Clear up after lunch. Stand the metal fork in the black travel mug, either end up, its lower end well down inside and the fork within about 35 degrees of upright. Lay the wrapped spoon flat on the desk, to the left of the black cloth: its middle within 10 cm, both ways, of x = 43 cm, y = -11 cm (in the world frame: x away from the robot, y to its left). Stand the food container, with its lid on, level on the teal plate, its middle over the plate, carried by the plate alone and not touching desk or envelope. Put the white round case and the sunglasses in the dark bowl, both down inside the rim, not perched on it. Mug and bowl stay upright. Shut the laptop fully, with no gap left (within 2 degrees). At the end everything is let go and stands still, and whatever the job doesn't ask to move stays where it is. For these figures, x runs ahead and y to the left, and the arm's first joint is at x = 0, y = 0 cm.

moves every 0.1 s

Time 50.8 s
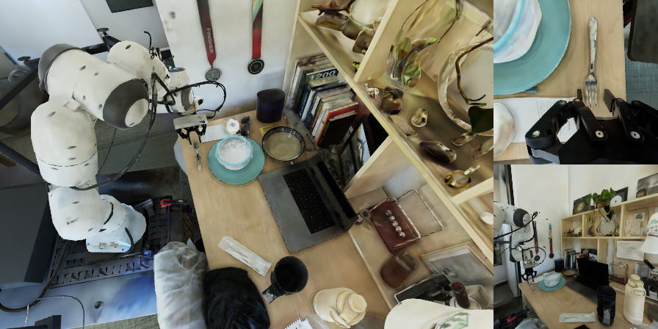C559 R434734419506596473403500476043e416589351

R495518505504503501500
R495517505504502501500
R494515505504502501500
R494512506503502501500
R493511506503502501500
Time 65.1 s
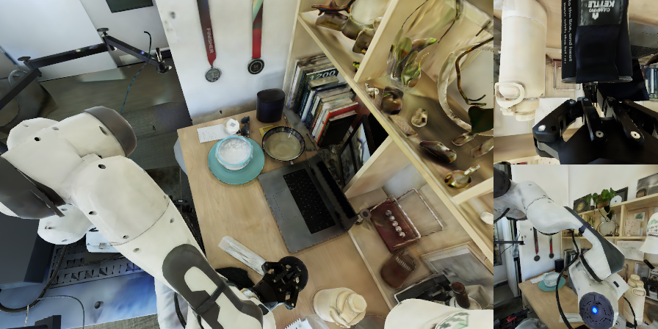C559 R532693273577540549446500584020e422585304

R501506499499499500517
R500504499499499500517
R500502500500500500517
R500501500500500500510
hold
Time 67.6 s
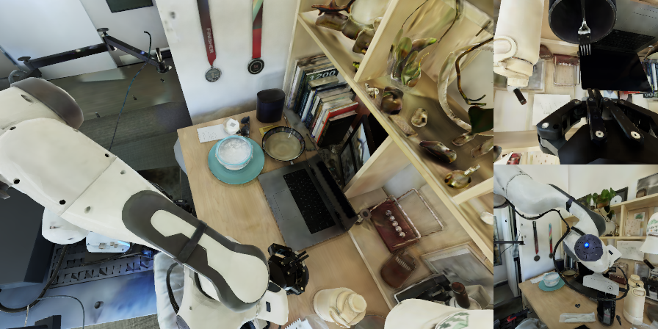C559 R534672280574552543450500586004e403575308

R508500533497504510493
R512499535497505510500
R509497528497504508500
R513494529497505508500
R516493529496505508500
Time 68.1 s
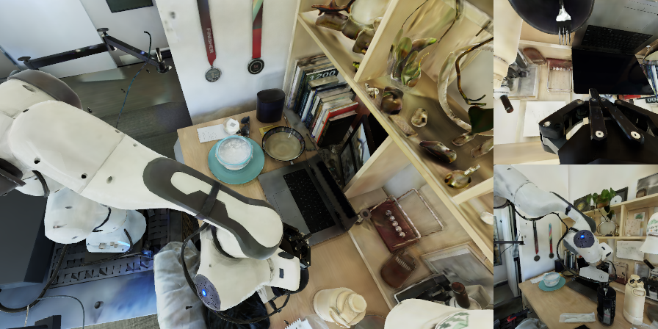C559 R539673293570559540452498587000e403575311

R520492533496505508500
R517493525496505507500
R519495526496505507500
R521498526496506507500
R525499530495506508500
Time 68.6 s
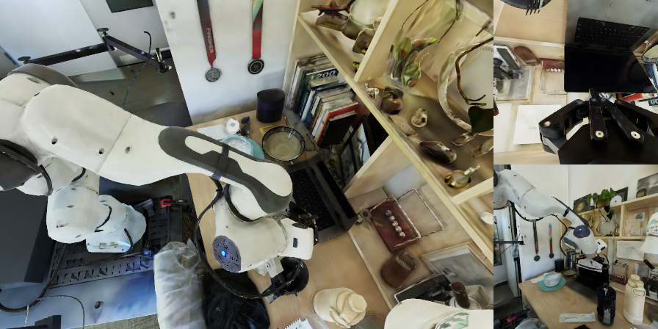C559 R545671306567565537454497589000e405575315

R522500523495505506500
R524499525495506506500
R526498526495506506500
R529497530494506507500
R525496523495506505500
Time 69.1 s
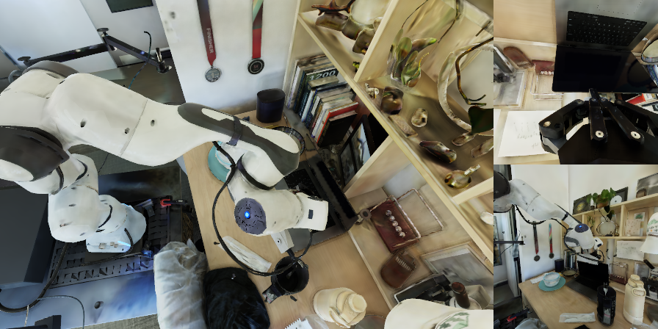C559 R551671318562571533456497590000e409577319

R527496525495506505500
R528496527495507505500
R531495532495507506500
R527495525495506503500
R529495526495506503500
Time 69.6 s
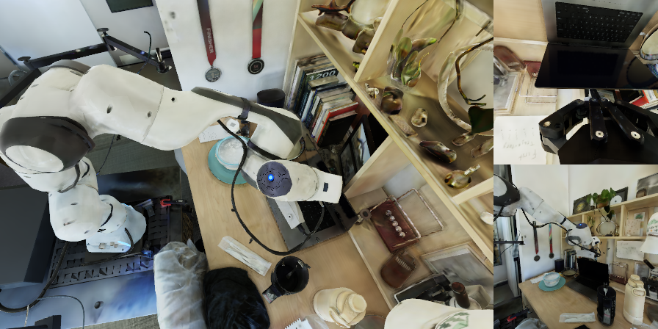C559 R558671330557576530458496591000e414580324

R530495527495507504500
R533493531494507505500
R528493526495506503500
R528496529496505504500
R528498530496505505500
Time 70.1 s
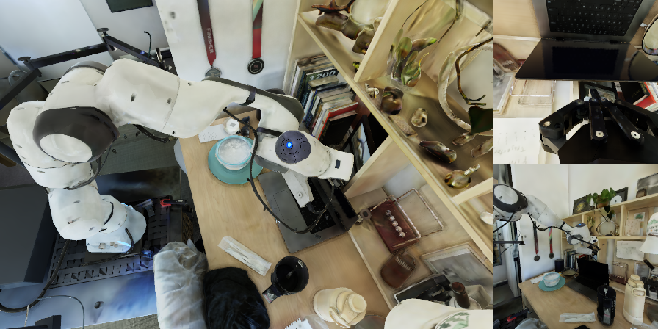C559 R565671341554580524462498592000e420584330

R529498531495505506500
R527497527495505505500
R522504519496504503500
R516510511496504502500
R512513505497504502500
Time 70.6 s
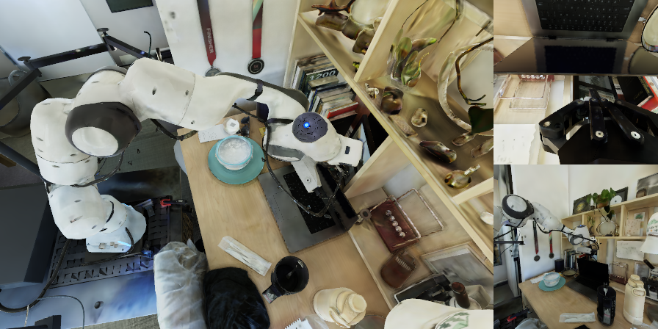C559 R571675350549585520465498594000e426590336

R509511503497503501500
R508507503497503501500
R508503503498503500500
R508501503498503500500
R508501504498503500500
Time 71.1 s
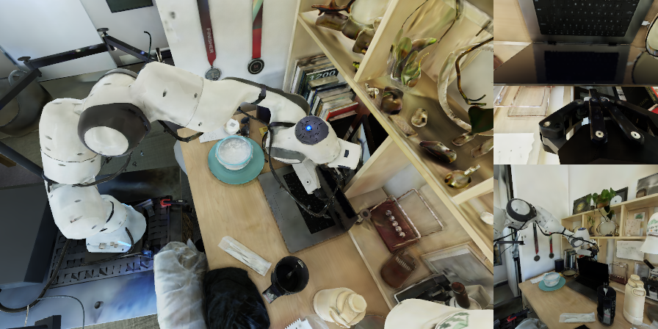C559 R572681350547586518466499594000e429593338

R508501504498502500500
R507500504
R507497504
R506494504
R506492503
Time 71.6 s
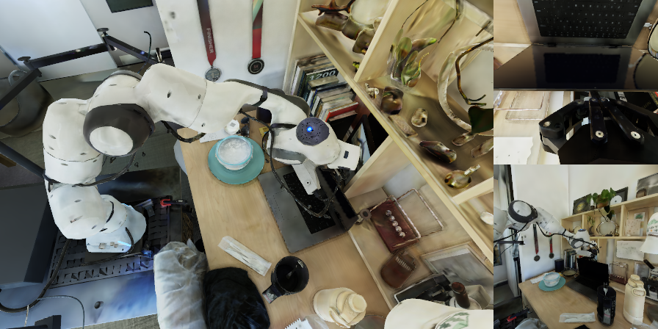C559 R572683351547587518466499594000e430594339

R506492503
R506492503
R506492503
R505493503
R503496502
R501498502
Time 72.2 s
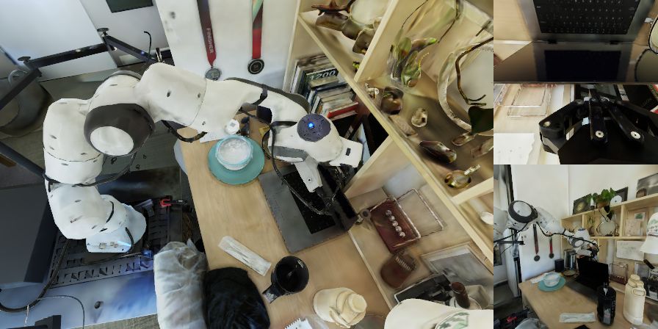C559 R574681351548586517467500594000e430594339

R500500501
hold
hold
hold
hold
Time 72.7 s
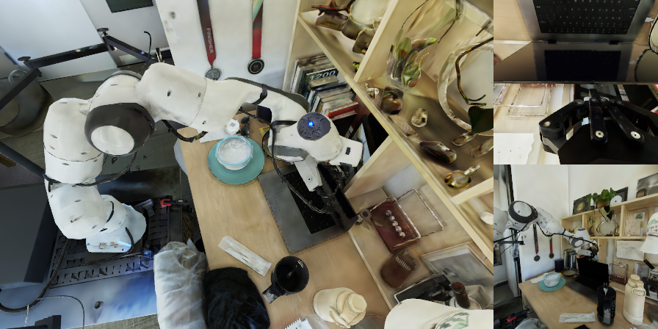C559 R574681352548586516467500594000e430595339

hold
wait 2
R489503497
R479505493
R467510489
R457511486
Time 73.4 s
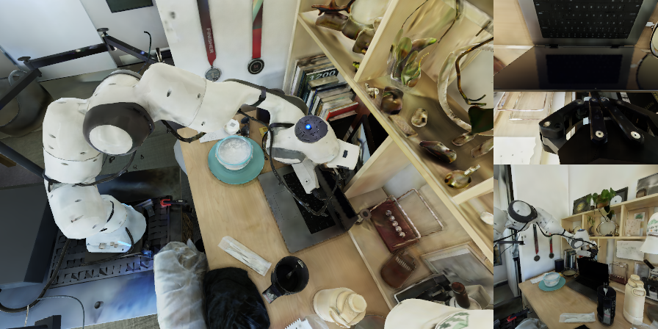C559 R572684350547587515469501595000e429593339

R449512486
R441515486501498500500
R444516488501497501500
R443521488500497503500
R444525489500497504500
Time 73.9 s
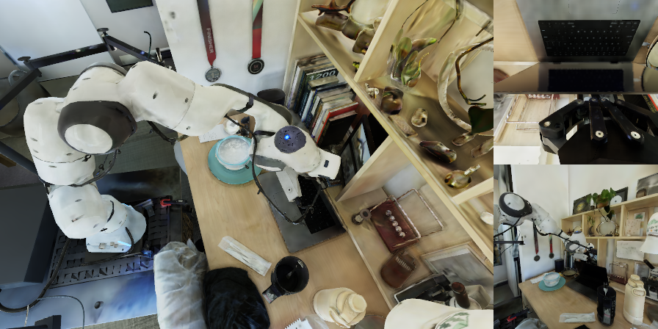C559 R559689344546588514470501595000e423588336

R450523491500497503500
R451527491500497504500
R452530492499497504500
R456528493500497504500
R458532494500497504500
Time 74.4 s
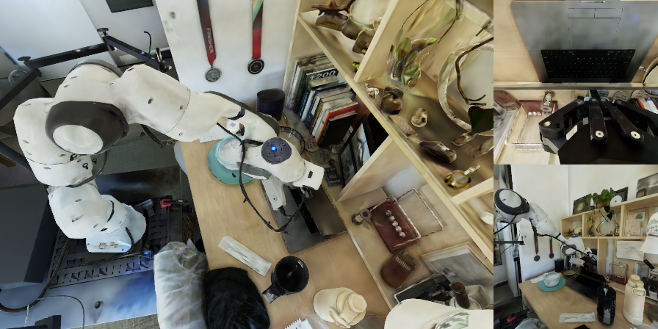C559 R547700340540591512469501595000e420586335

R460534494500497504500
R464531495500498504500
R467534494500498504500
R470539494499498504500
R475537494499498503500
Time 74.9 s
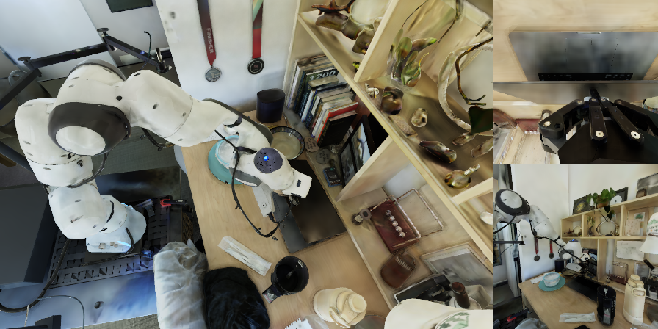C559 R537711338534594511469500595000e421586335

R478542494499498503500
R481543495499498503500
R484541496499498503500
R488537496499498503500
R491531497
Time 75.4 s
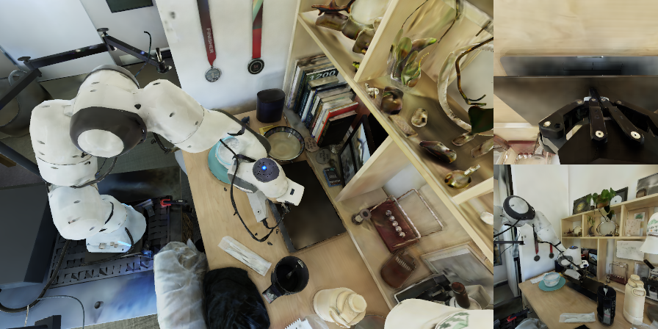C559 R531725337527596509469500595000e426590336

R496524498499498500500
R499519499
R500516499500498499500
R501514500
R501510500
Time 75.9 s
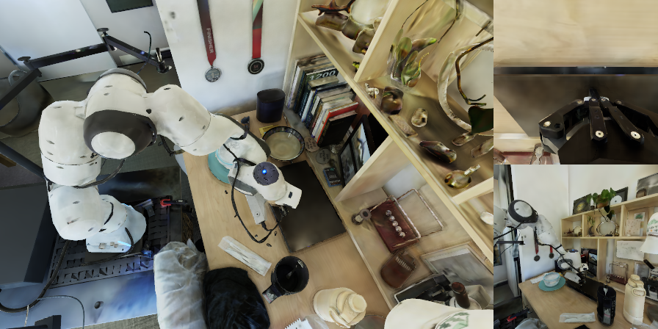C559 R530731337525596508468500595000e429593337

R502510500
R502510500500499499500
R502511500
R502511500
R502509500
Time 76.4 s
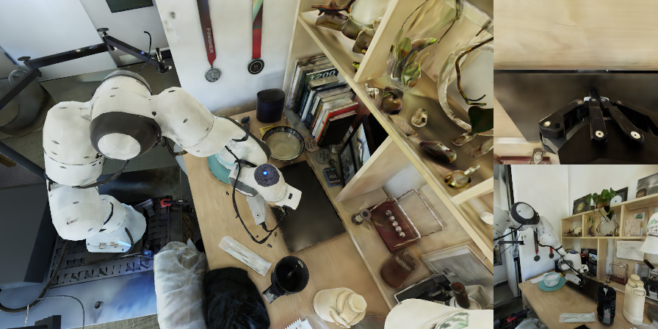C559 R530735336524597507468501595000e431595338

R502506500
R502504500
R501503500
R501502500
R501502500
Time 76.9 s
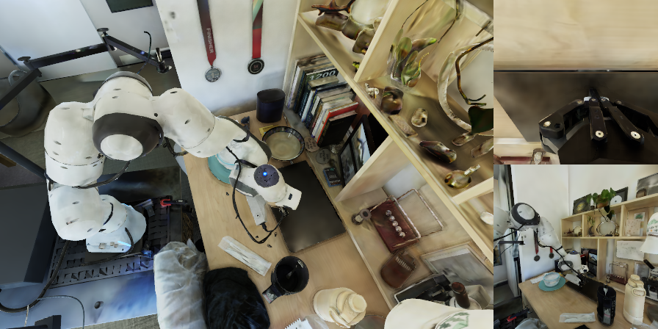C559 R530735337525597508468501595000e432595338

R500503500
R499503500
R499502500
R498503500
R498503499
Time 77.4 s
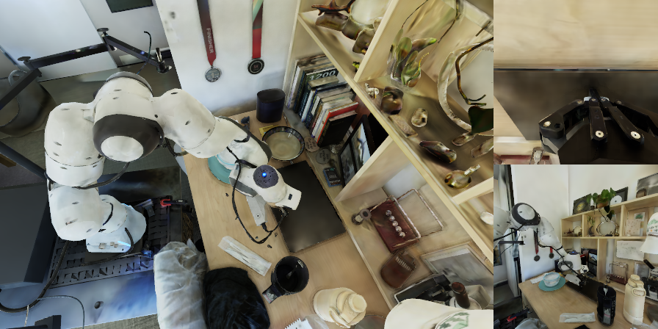C559 R531735337526596508468501595000e432595337

R498503499
R498503499
R498480499500495501500
R498457500499491501500
R496438503498484501500
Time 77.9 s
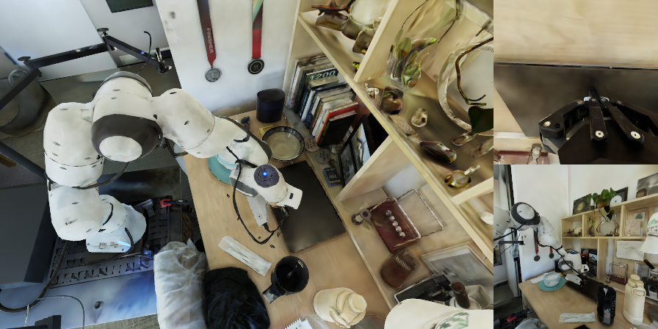C559 R532732336526596508463503593000e430594337

R491423508498478502500
R481429521498476503540
R471442531498475504540
R469464525498482504540
R465478528497481504540
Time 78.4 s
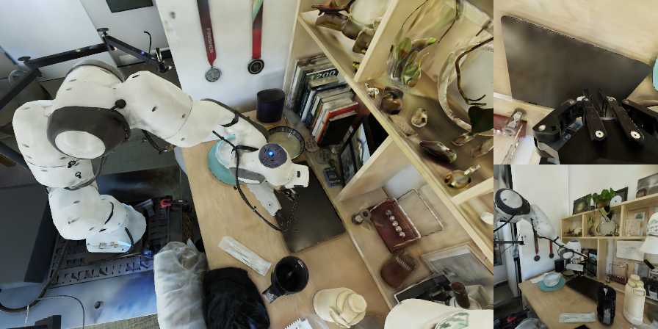C559 R532713344524596512440505580024e420585333

R464486530496479504540
R468489523496482504540
R467489529497482504540
R466489532497482503540
R465489533497482503534
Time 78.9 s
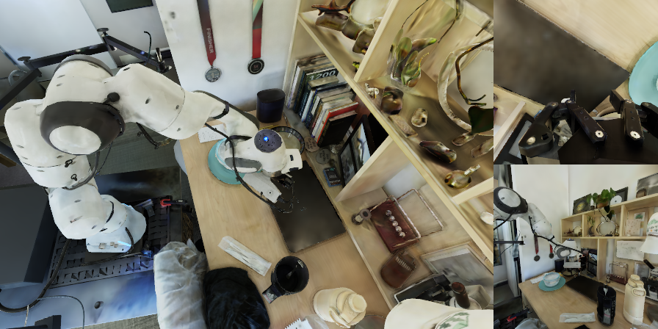C559 R525712356520597513424507565067e417583334

R463489537496481503526
R462489538496480503517
R463489537496480503508
R463489537496480503500
R463490536496480503500
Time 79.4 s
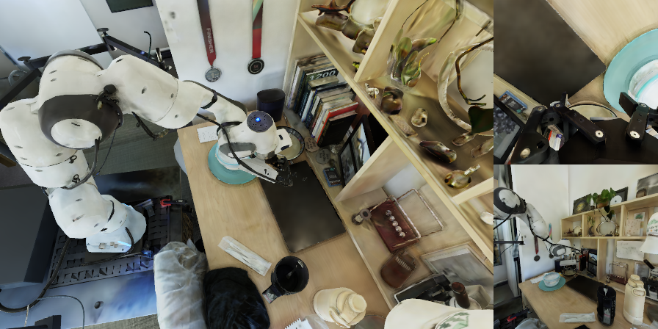C559 R517712373516598514411509544089e414583337

R464490534496481503500
R464490534495481503500
R464490534495481503500
R466489533495481503500
R468489534495480503500
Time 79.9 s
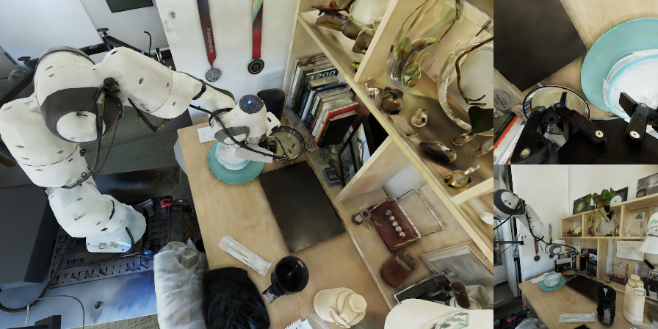C559 R509712388512598514403509524089e412582339

R470488534495480502500
R472488533495481502500
R473489534494481502500
R473490535494480502500
R475492534494481502500
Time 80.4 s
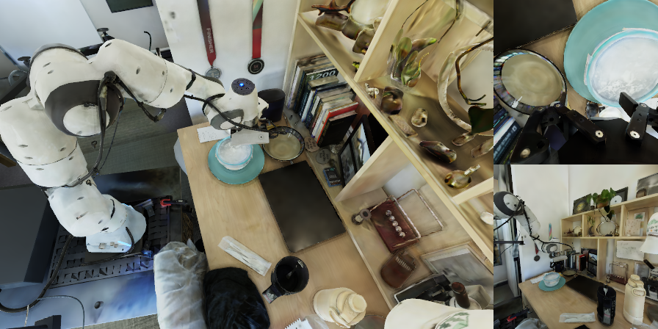C559 R498711405508599514400508498089e410582342

R477494534494481501500
R478496535493481501500
R480497534493481501500
R480498535493480501500
R481498535493479501500
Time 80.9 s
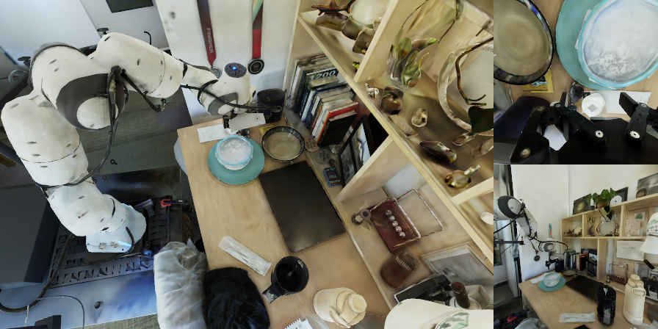C559 R489710421504599512404507474089e410584347

R484499530493481501500
R484501531492479500500
R484503532492477500500
R488502523492482500500
R489507523493484500500
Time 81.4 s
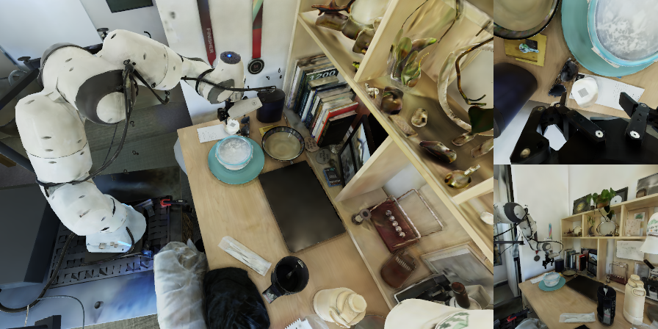C559 R482712434501600510412505452089e412587352

R489511524493485500500
R489514525493486499500
R492511519494489499500
R494512514494490499500
R497511509494490499500
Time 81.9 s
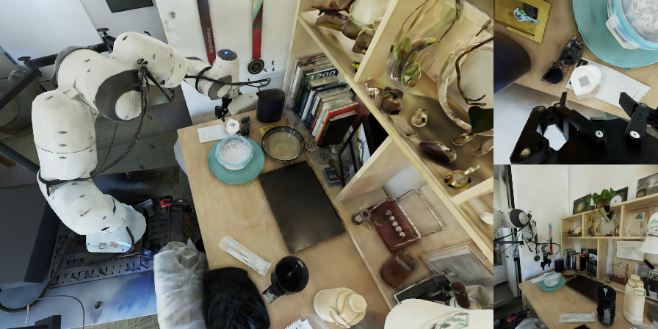C559 R477718444499600508421504439089e414593358

R498511506493491499500
R498509505494491499500
R498507504494492498500
R499505502494493498500
R500503501494494498500
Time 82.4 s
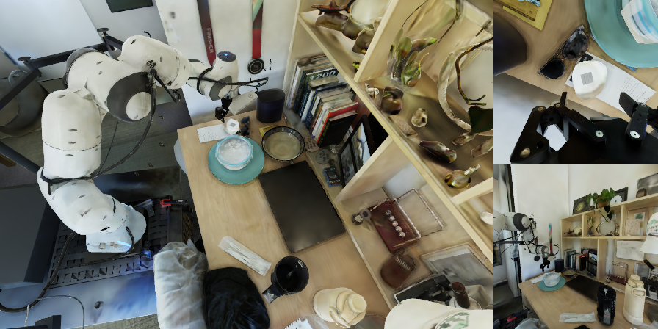C559 R475723448498600506427503431088e416597361

R500502500494495498500
R500502500494495498500
R499501499495495498500
R500499498495496498500
R501497496495497498500
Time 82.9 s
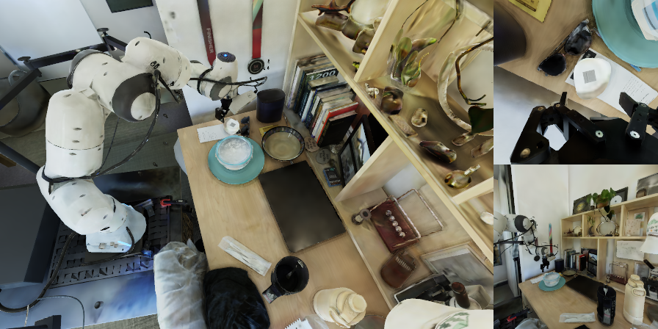C559 R474726450498600505430502429088e417599363

R502496495495498498500
R502495495495499498500
R502495494495499498500
R501495494495499498500
R501495495496499498500
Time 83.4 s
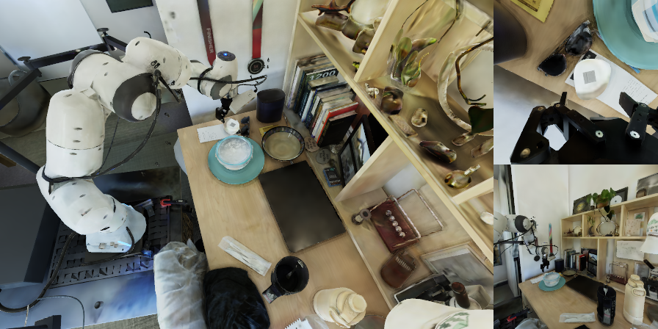C559 R475725449498600503432501427088e417599363

R501496496497500499500
R501497497
R501498497
R500498498
R499499499
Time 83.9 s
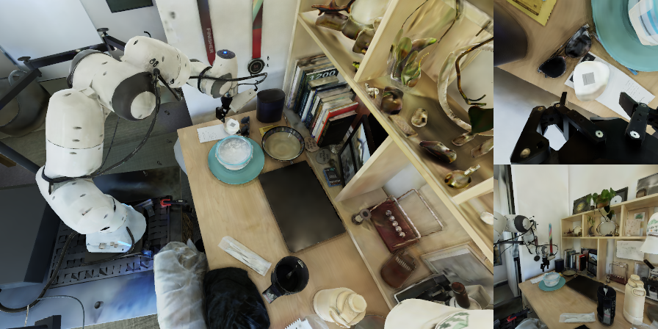C559 R475725449499600501432500427088e417599364

hold
hold
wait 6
R499513496
R498524495
R499533494500501500500
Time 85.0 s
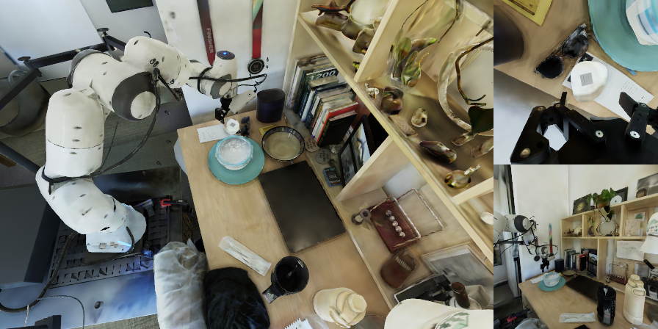C559 R474727447498600500431498427088e417599364

R501530497
R504531501
R505528503502501498500
R505526504503500498500
R505524505503500498500
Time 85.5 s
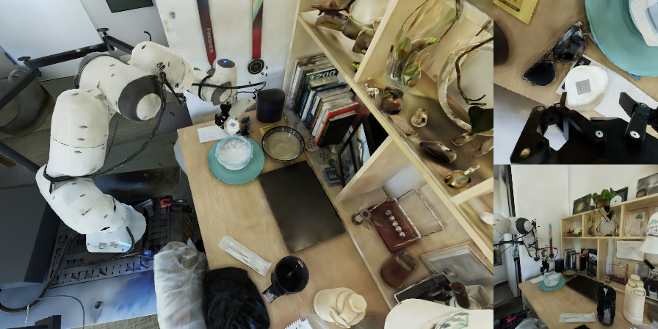C559 R473734446498600498431497428088e418602366

R505522505503500498500
R505520505503500498500
R505519505503500498500
R505519505503500498500
R505518505
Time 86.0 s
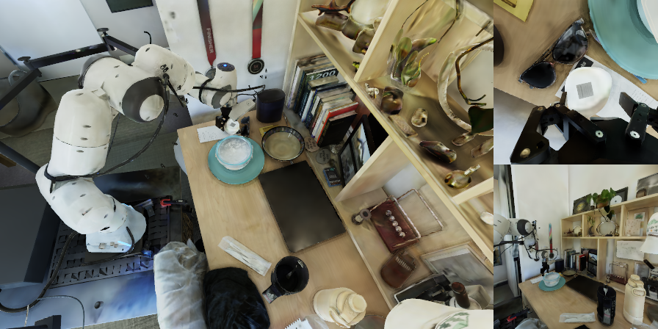C559 R473738446498600499431498427089e419604367

R504518504
R504517504
R504517504
R504517503
R504517503
R504517503
R503516502501501500460
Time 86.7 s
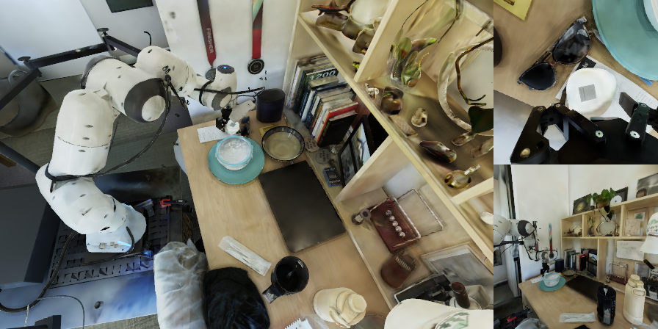C559 R474741446499600500431499427088e420605367

R503509502501501500460
R504500503501500500460
R503496503501500500460
R501497501500500500460
R501497501500500500460
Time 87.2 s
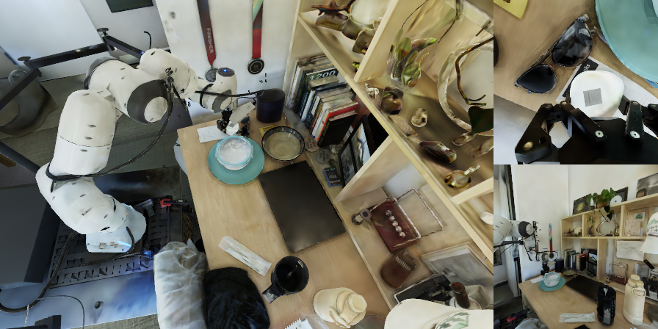C559 R474743446499600501431500428075e420607368

R501497501500500500460
R501497501
R501498501
R500498502
R499498502
